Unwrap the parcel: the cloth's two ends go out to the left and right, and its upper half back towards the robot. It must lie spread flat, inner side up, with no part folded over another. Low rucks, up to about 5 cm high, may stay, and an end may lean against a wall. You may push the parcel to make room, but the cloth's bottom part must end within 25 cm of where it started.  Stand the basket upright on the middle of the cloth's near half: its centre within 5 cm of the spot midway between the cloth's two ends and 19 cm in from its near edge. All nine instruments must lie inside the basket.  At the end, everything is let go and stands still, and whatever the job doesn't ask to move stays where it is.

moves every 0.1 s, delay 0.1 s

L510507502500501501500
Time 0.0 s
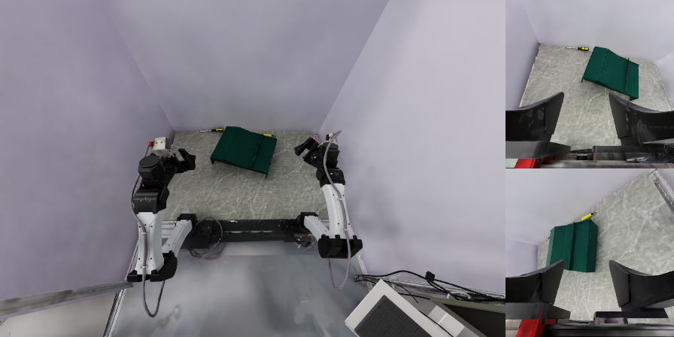C559 R569663373491542590582554483087 L428647353507526596598478499086

L521514505500502502500
L531521508499503503492
L531520510501501503492
L525516513504497503494
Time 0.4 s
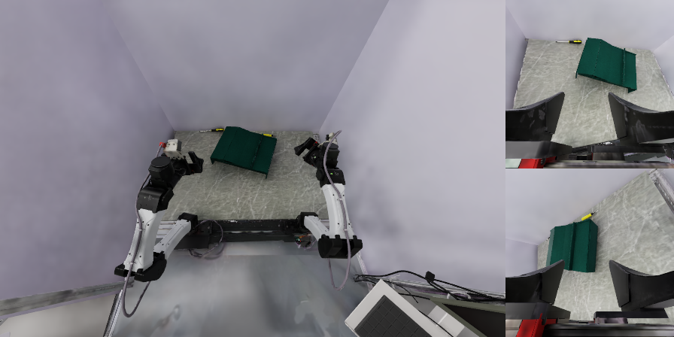C559 R569663373491542590582554483087 L436652353515530594598480491084

L513508514505494501500
L515509515504494501494
L519508516505495500494
L529513515504497501500
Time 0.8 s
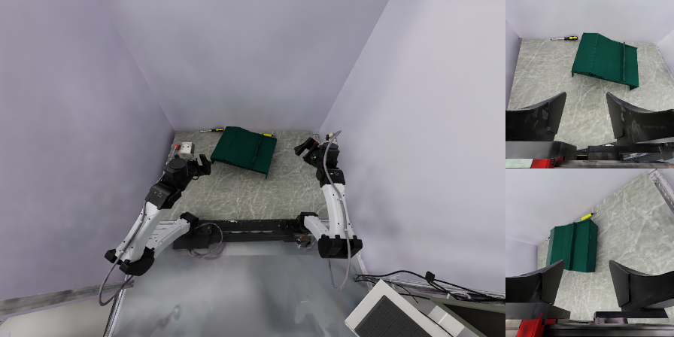C559 R569663373491542590582554483087 L445660355516532593598485488075

L522510512504497500500
L521509513504497500495
L522509513505497499495
L530513513504499500500
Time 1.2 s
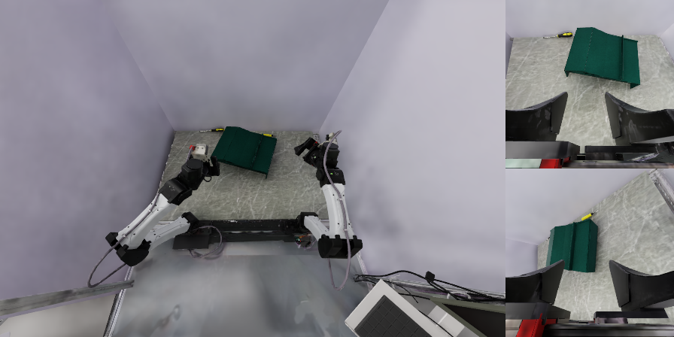C559 R569663373491542590582554483087 L454666358517534592598490485072

L524508510504499499500
L524508512504498499494
L526511512504499499494
L533514512504500499500
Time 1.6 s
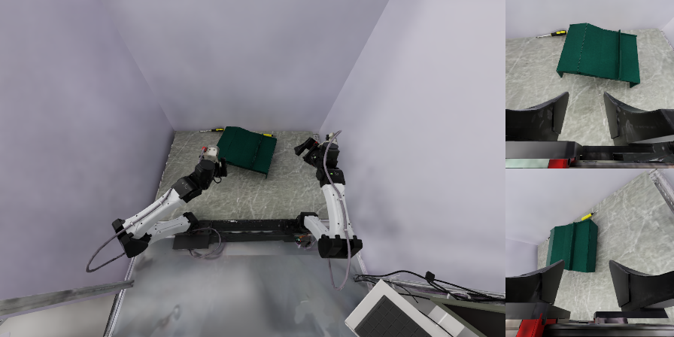C559 R569663373491542590582554483087 L462672360519535592598493483067

L525509510504500498500
L526510510504500499495
L527509510504500498495
L535513511504501499500
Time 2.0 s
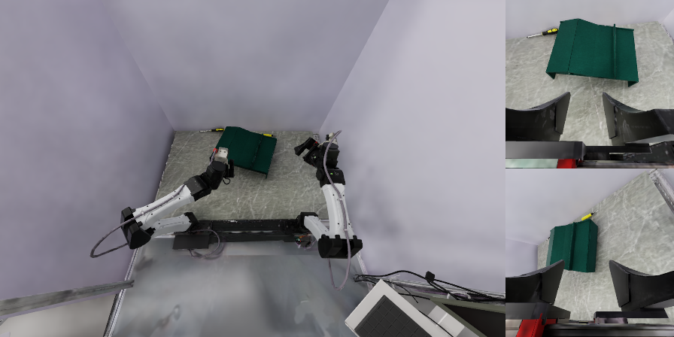C559 R569663373491542590582554483087 L472679363521536591598496479060

L526512509
L526512509503500500494
L527510510503500499494
L532512511503501499500
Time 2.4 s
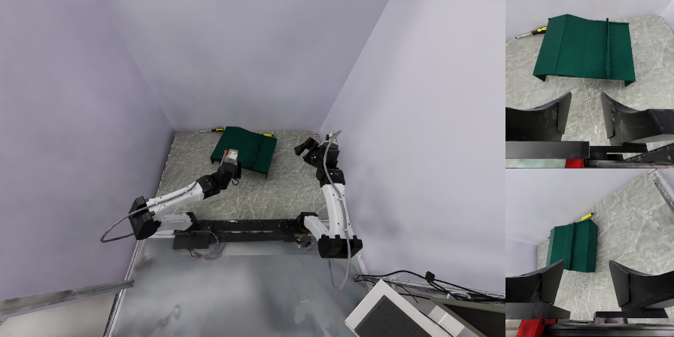C559 R569663373491542590582554483087 L482686365523537590597499476055

L527508509503501499500
L524500509504501498495
L523493509506500496495
L523492509506500497500
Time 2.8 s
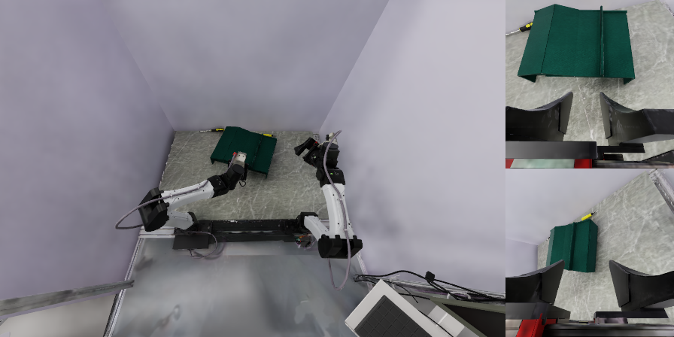C559 R569663373491542590582554483087 L489694367524540588596502473050

L521492508505500497500
L517489508505500497500
L514486508505500497500
L514486507505500497500
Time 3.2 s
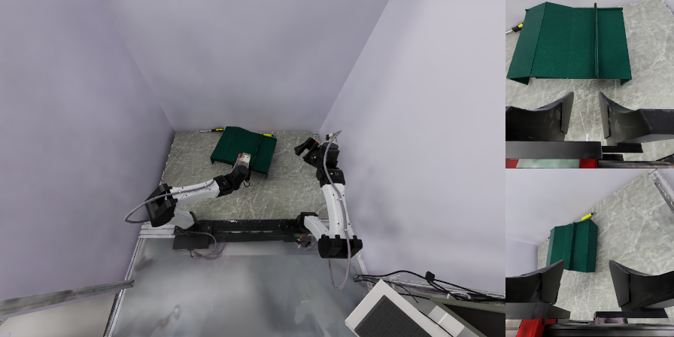C559 R569663373491542590582554483087 L494697368525540588596502472048

L514488506505500498500
L514489506505500498500
L513489506504500498500
L510487506504500498500
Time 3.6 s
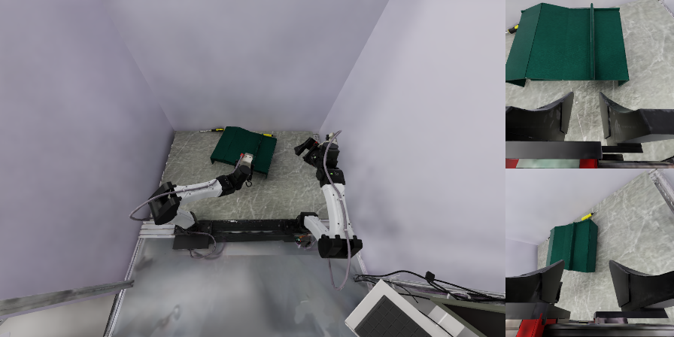C559 R569663373491542590582554483087 L497699369526540588595503470048

L508485505505499497500
L506484504505499497500
L505485504504499497500
L504486503504499498500
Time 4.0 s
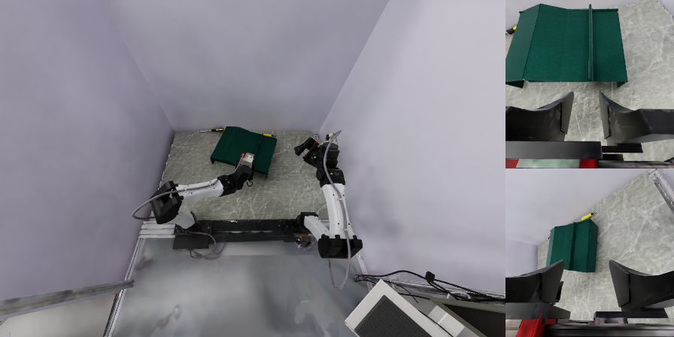C559 R569663373491542590582554483087 L498698369526540588595503470048

L504486503504499498500
L504487503504499498500
L503490503503499499500
L501495502
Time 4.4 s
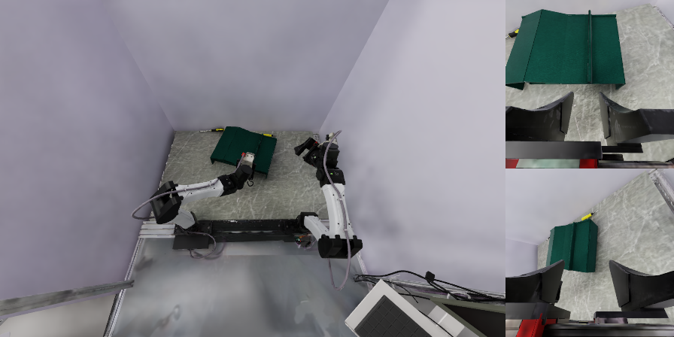C559 R569663373491542590582554483087 L499696370527538589596502470048

L500498501
hold
L500502499
L500502499
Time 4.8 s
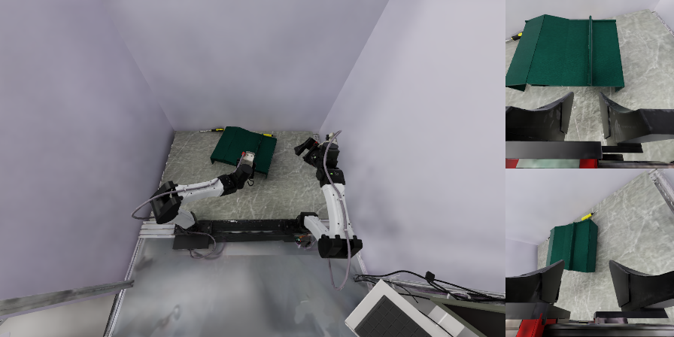C559 R569663373491542590582554483087 L499694370526535590596502471048

L500502499
L500502499
L499502500
L499502500
L499502500
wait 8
L502508507497501501500
L505514514495501501500
L510521524492501502500
L513524531490501502500
L512519527491501501500
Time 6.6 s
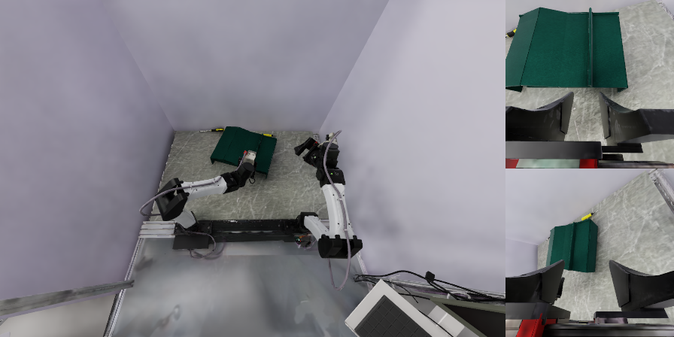C559 R569663373491542590582554483087 L500699373525539588596503471048

L513520526490502501493
L513521526489502501493
L512517524490502500495
L509518520492501499500
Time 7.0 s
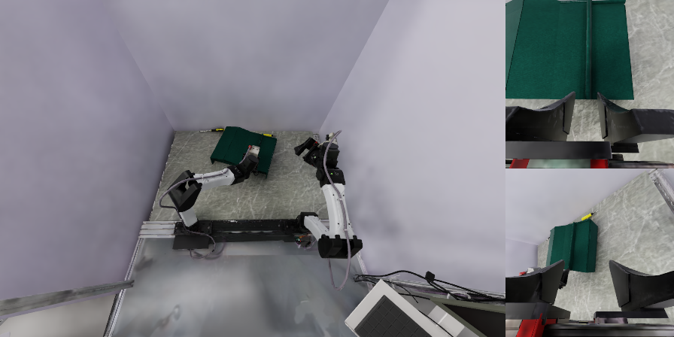C559 R569663373491542590582554483087 L504707384523549584596504471041

L506517513495501499500
L506511511497501498500
L507507511499501497500
L505501510500500496493
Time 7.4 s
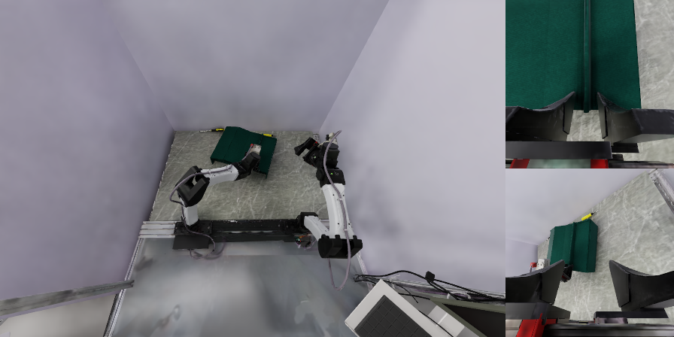C559 R569663373491542590582554483087 L505714388522554581595505470041

L505497508501500496493
L504497506501500497490
L505497505500501497494
L504497504500501497500
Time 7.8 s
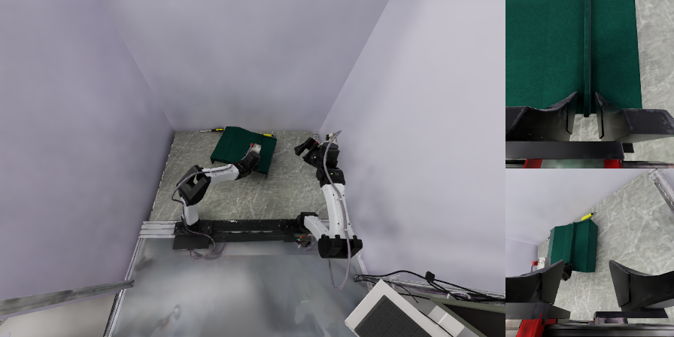C559 R569663373491542590582554483087 L506714390522554581596504471032

L504498504
L503498503
L502498503
L502498502501500499470
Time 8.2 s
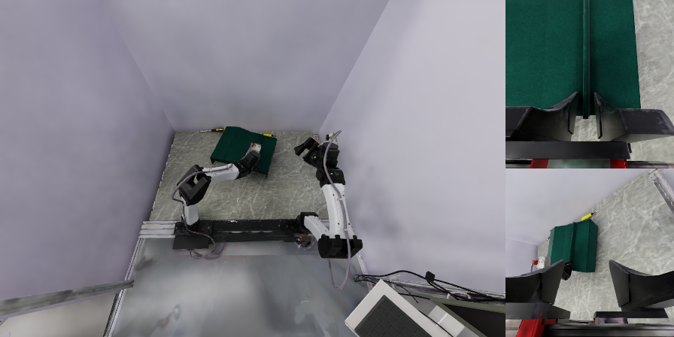C559 R569663373491542590582554483087 L506714390524554581595503470030

L501498501501500499470
L501498501500499499482
L500498500500499499491
L500498500501499500491
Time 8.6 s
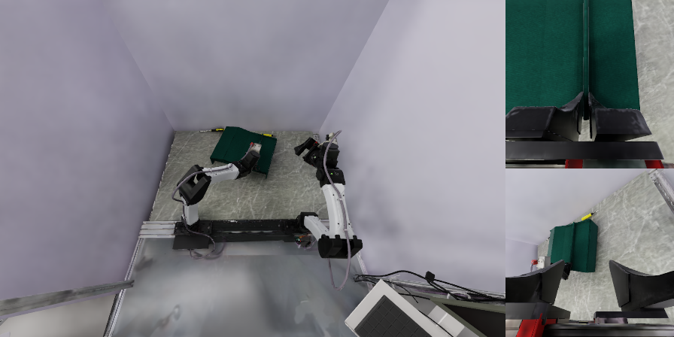C559 R569663373491542590582554483087 L506714391524554581595502470008

L500498500501500500491
L499489501
L499480501
L498471501
L497463501
L496469500
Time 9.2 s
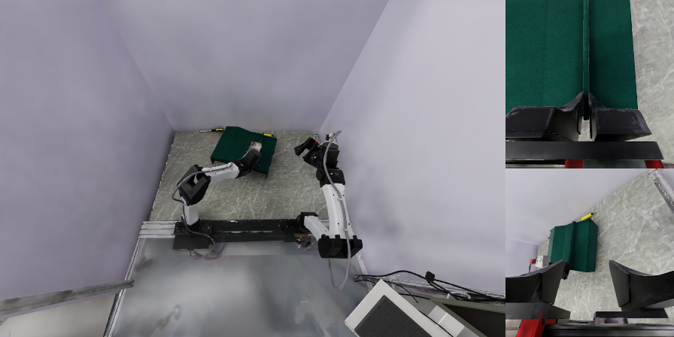C559 R569663373491542590582554483087 L507711391524554580595502470008

L495474499
L495480498
L495483498
L495483498
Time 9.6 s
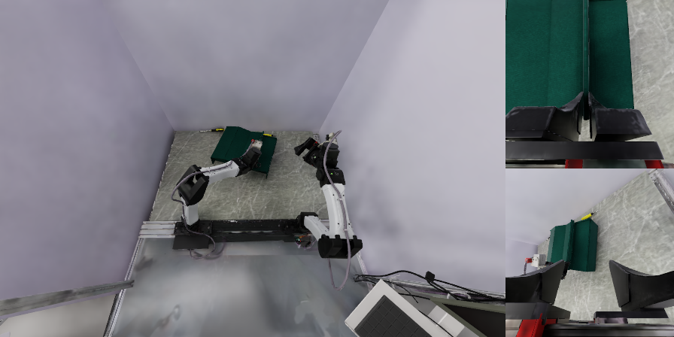C559 R569663373491542590582554483087 L507709391524555580595502470008

L495483498
L495484498
L497488498
L499496497
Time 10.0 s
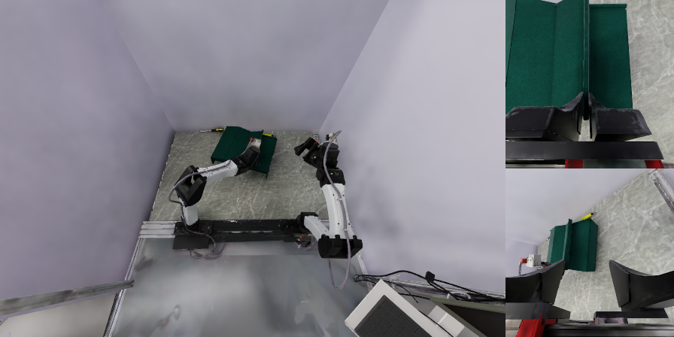C559 R569663373491542590582554483087 L506704392524553581596501471008

L500503497
L500507497
L499507498
L499507499
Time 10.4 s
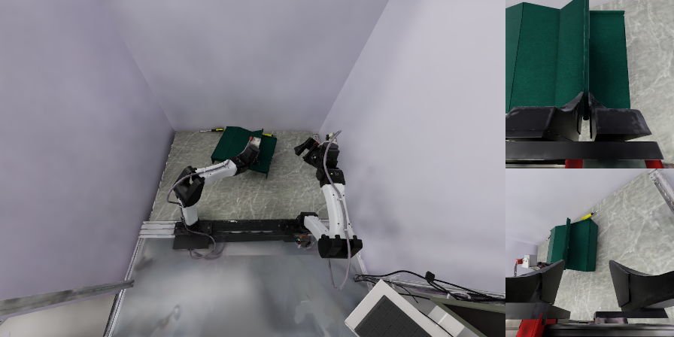C559 R569663373491542590582554483087 L506702392525552582596501471008

L499507499
L499507499
L499507499
L499506499
L499506499
L499506498
L500506499
L500506499
L499506499
L499506499
L500506499
L500505499
L497492500498499500491
L495479501499498500491
L492463503499496500491
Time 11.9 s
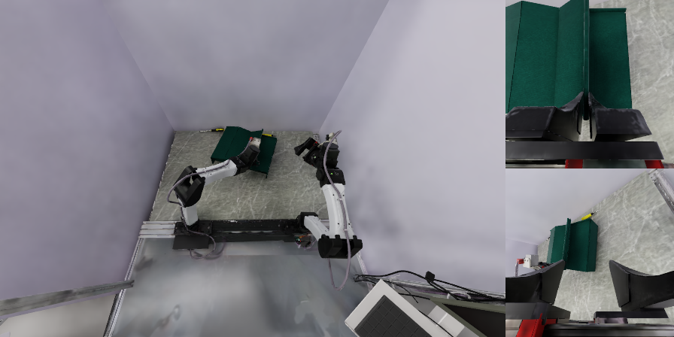C559 R569663373491542590582554483087 L505703392524553581596502471008

L491451504500495499491
L488443505501494498491
L488452505502494497491
L484450507503492496491
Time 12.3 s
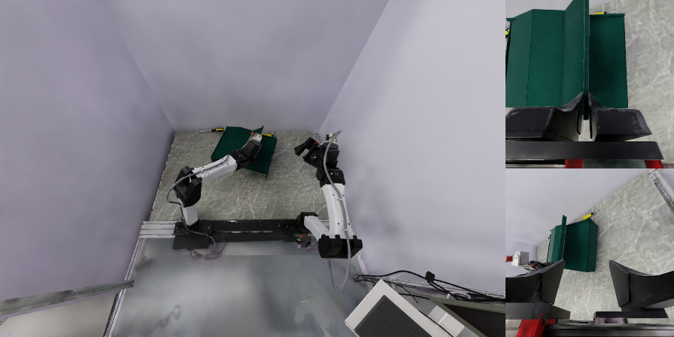C559 R569663373491542590582554483087 L505694392522556580595504471009

L480446509503489496491
L477437510504487495491
L480445509505487495491
L475450510505485495491
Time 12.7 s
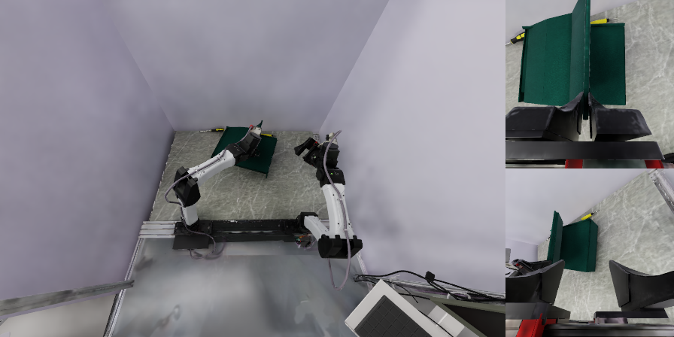C559 R569663373491542590582554483087 L503683392520558579596505472008

L470452511505483495491
L465446512505480495491
L469457511505481495491
L465461510505481495491
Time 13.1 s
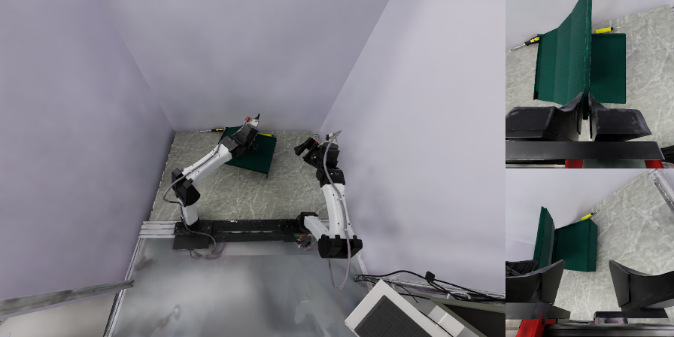C559 R569663373491542590582554483087 L498671393516557580597505477009

L461463510505481495491
L455457509505480495491
L461462509505482495491
L458466507505483495491
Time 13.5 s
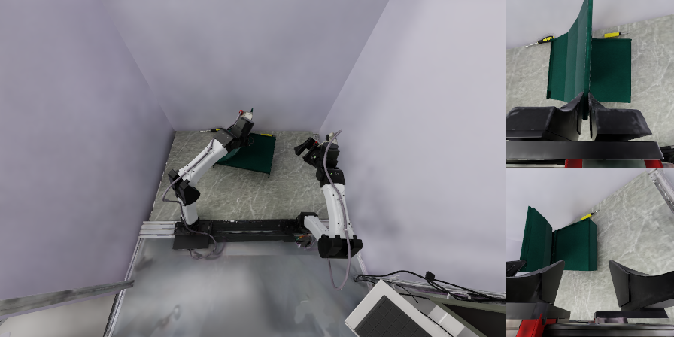C559 R569663373491542590582554483087 L491664394511558581598505483009

L456469507506485496491
L448466506506485496491
L455464505507486495491
L453458501508489494491
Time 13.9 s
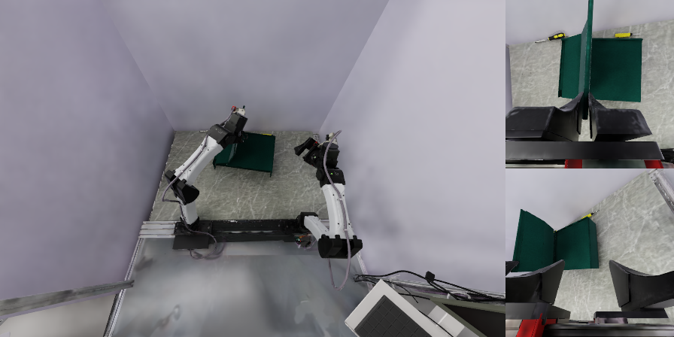C559 R569663373491542590582554483087 L480661395503560580599507491009

L452456499509492493491
L446455498509493493491
L455459498509493493491
L457465498509494495491
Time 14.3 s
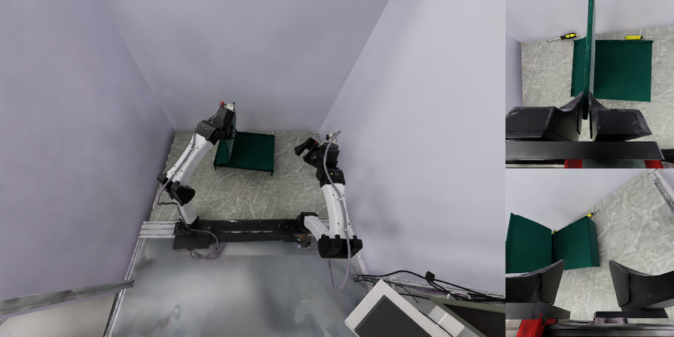C559 R569663373491542590582554483087 L470657396500560580600507494009

L459471500509496497491
L453473501509496498491
L461473500509497498491
L461476500509497499491
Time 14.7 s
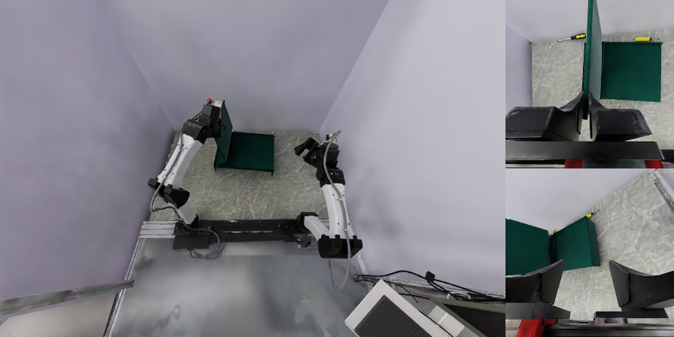C559 R569663373491542590582554483087 L455653395498560580600508497009

L461479500509498501491
L454482501509498502491
L463480500509498501491
L463482499509498502491
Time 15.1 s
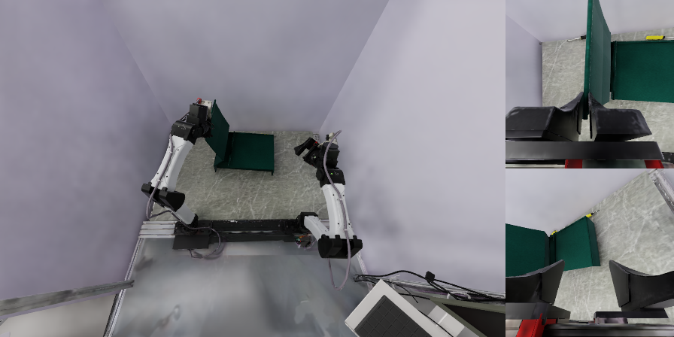C559 R569663373491542590582554483087 L443653395495560580599512497009

L463485500509499503491
L456488500509499505491
L464485500509499503491
L465486500509499504491
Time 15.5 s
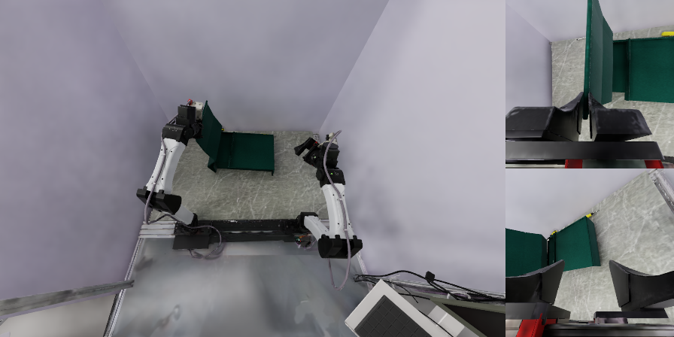C559 R569663373491542590582554483087 L431654395492559580598517498009

L465489501509500505491
L458493501509500506491
L467489501509500505491
R492503500500500499500 L468489501510501505491
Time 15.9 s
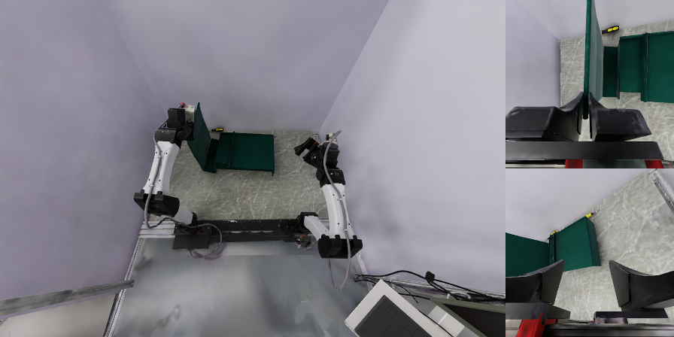C559 R569663373491542590582554483087 L419658394488560579597522498008

R484506500500499497500 L467491502510501506491
R478508500501499496500 L460496501510501507491
R485507501501501497500 L468490502510500506492
R482507502502503495493 L470492503511501507492
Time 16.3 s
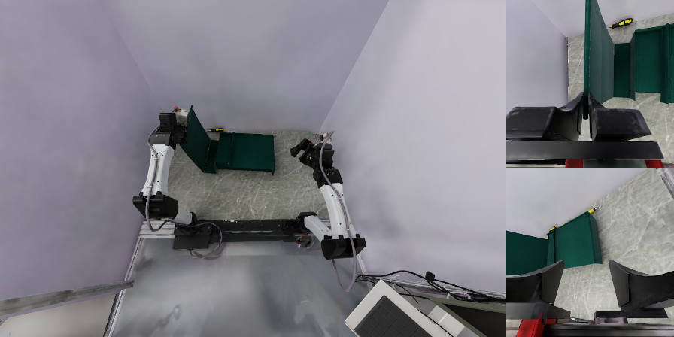C559 R564665373488543590584552486087 L410662394486559579596527497008

R476507503504503494493 L470494504511501508492
R464510503504502493495 L463500503511501509492
R476508504504504494500 L470492504511501507492
R479508506504506494495 L471494505511501508492
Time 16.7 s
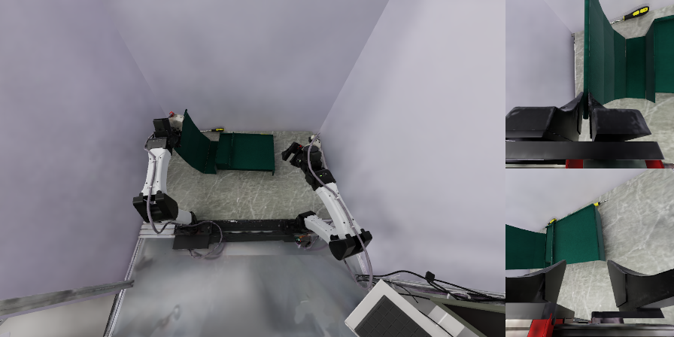C559 R552669371486544589588546491080 L399670393481559579594533497008

R479508507504507494495 L471496505511502509492
R469511506504505493500 L467503505511502510492
R476509505503504494500 L473496505511502509492
R478510506504506494495 L475496506511502509492
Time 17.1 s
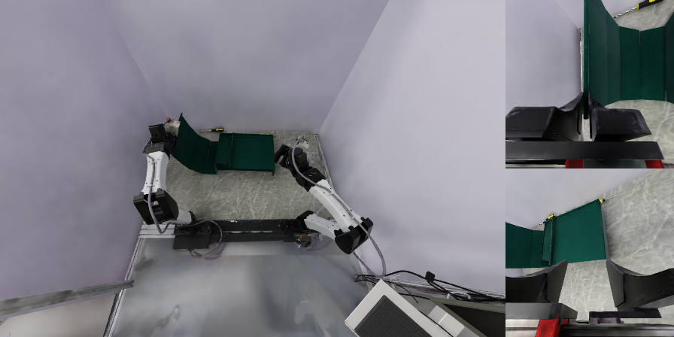C559 R543672372488543589591541492076 L391676393479558579593538497008

R476509506505506494495 L475499506511502510492
R466511504505504493500 L471507506511503511492
R474510504504504495500 L477500507511503509492
R477507505504505495495 L478500509511503510492
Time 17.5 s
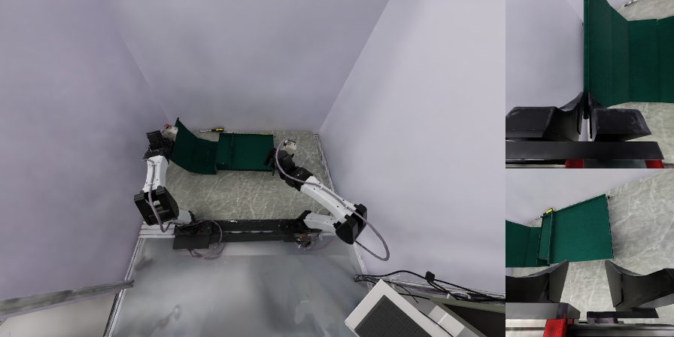C559 R532676372490543590594534494071 L383684392475557579590543497008

R475503505505505495495 L478503511511504511492
R465505504505504494500 L475513511510504512492
R471501504505503496500 L479507512510503510492
R472499505506504497495 L480509513510503510492
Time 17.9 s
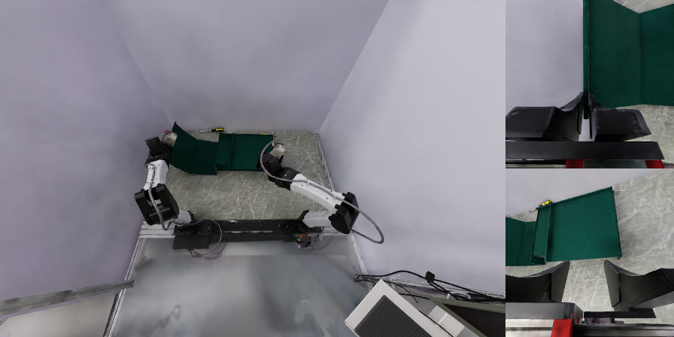C559 R521683371492544589597525496067 L375693391471554579587550497008

R472497506507504497495 L480511512510504511492
R462498505507503496500 L478518512510504512492
R470499504505503496500 L482509512510504510492
R471500504505503496495 L484510512509504511492
